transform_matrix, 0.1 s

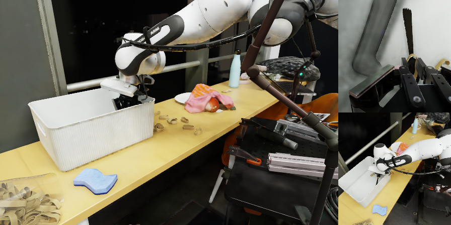R 772 152 53, 12 11 -99, 99 6 13, 22. Camera 231 794 430, 44 -82 -38, -88 -47 0
matrix: -0.071 0.990 0.119 0.772 0.992 0.058 0.110 0.152 0.102 0.126 -0.987 0.053; gripper: 0.022

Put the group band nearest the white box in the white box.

matrix: -0.063 0.992 0.114 0.773 0.993 0.051 0.109 0.154 0.102 0.120 -0.988 0.051; gripper: 0.000
